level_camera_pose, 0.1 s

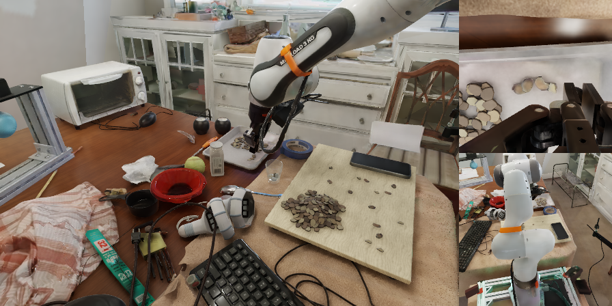R 78 434 763, -11 99 11, -59 2 -81, 11. Camera 501, 0 51 86, 100 0 0
R520608441489599511441502419011

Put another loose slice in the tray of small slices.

R516613443490599510440502420000
